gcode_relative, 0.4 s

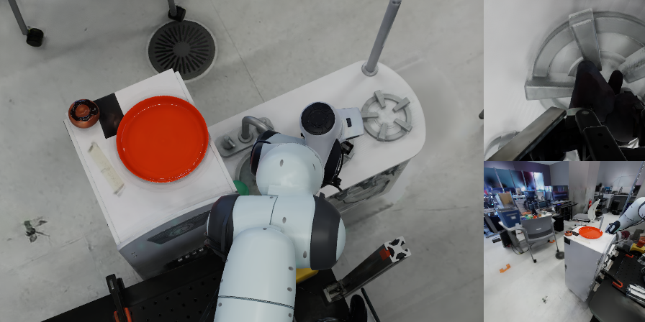R 555 -441 -324, 14 -25 -96, 82 58 -3, 29. Camera 64 -32 1308, 30 -11 -95, -34 -94 0

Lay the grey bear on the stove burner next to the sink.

G91 G1 X-0.3 Y-0.2 Z0.5 A0.0 B0.0 C0.0 S0.2
